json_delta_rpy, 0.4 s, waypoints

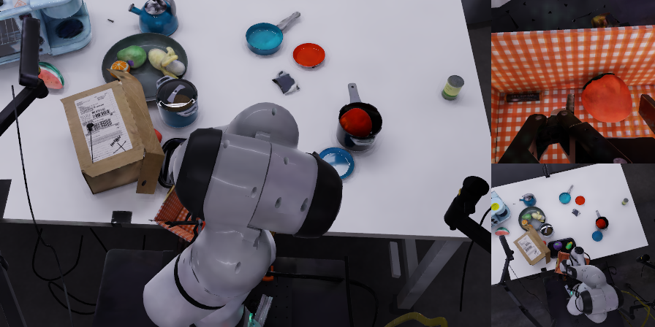R 220 43 38, -25 29 -93, 48 87 14, 69. Camera -352 -80 1293, 52 3 -86, 5 -100 0

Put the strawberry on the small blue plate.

{"arm": {"position": {"x": -0.9, "y": 1.8, "z": -7.1}, "rotation": {"roll": 0.0, "pitch": -0.3, "yaw": 0.1}, "grip": 0.27}}
